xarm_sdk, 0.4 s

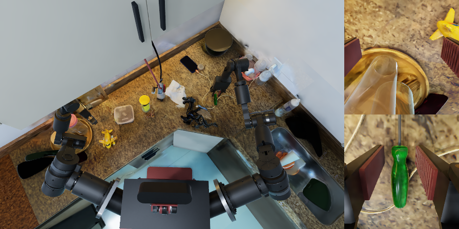R 606 -318 25, 0 1 -100, -2 -100 -1, 36. L 371 482 142, 0 2 -100, -68 -73 -2, 86. Camera -2 -18 1294, 33 0 -94, 2 -100 0
right.set_servo_cartesian([605.7, -318.3, 25.2, -179.6, -0.1, -1.1])
right.set_gripper_position(360)
left.set_servo_cartesian([371.2, 482.0, 141.8, -179.0, 0.6, -42.9])
left.set_gripper_position(850)

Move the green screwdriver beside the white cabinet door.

right.set_servo_cartesian([604.4, -318.6, 21.6, -179.6, 0.0, -1.1])
right.set_gripper_position(0)
left.set_servo_cartesian([371.2, 481.8, 141.8, -179.0, 0.6, -42.9])
